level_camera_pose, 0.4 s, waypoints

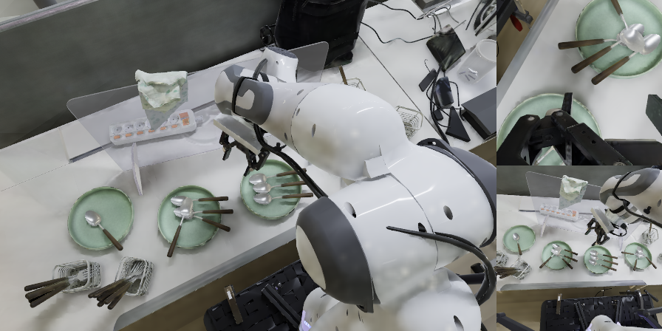R -35 823 339, -32 84 -43, -78 2 62, 75. Camera 1039, 0 92 38, 100 0 0
R491706335468584457422502562075

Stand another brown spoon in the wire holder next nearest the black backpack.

R461709325491591460403500523083
